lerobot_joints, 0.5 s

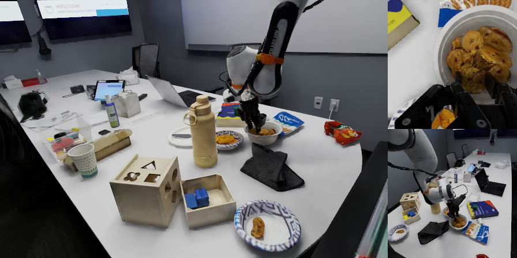R joints -16 39 -1 -120 -45 156 -57, 532 -186 63, -3 -31 -95, -99 14 -2, 40. Camera 65 546 484, 69 -59 -43, -68 -73 -10
{"j1.pos": -15.6, "j2.pos": 38.7, "j3.pos": -1.5, "j4.pos": -119.6, "j5.pos": -45.0, "j6.pos": 156.5, "j7.pos": -57.5, "grip.pos": 45}

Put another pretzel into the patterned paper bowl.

{"j1.pos": -17.9, "j2.pos": 32.5, "j3.pos": 1.5, "j4.pos": -123.2, "j5.pos": -42.3, "j6.pos": 152.3, "j7.pos": -61.1, "grip.pos": 45}
